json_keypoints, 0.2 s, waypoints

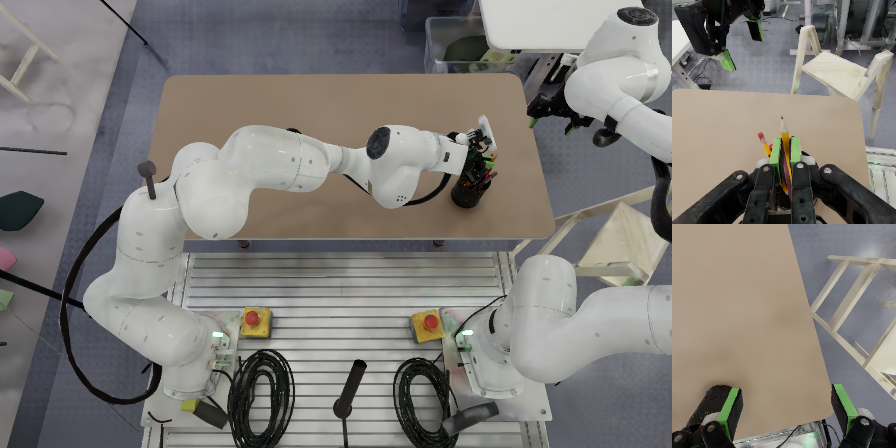R 500 -552 172, 0 0 -100, -27 -96 0, 81. L 386 -366 191, 18 -85 -50, -98 -20 0, 6. Camera -146 5 1041, 40 1 -92, 0 -100 -1
{"right": {"points": [499.9, -551.8, 291.8, 513.6, -503.0, 171.8, 486.0, -600.2, 171.7]}, "left": {"points": [364.9, -263.9, 250.7, 373.3, -368.2, 190.6, 398.9, -362.9, 190.6]}}

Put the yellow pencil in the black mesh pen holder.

{"right": {"points": [500.9, -552.5, 291.8, 514.4, -503.6, 171.8, 486.8, -600.8, 171.7]}, "left": {"points": [363.9, -263.9, 232.4, 376.3, -367.7, 172.6, 395.9, -363.5, 172.6]}}
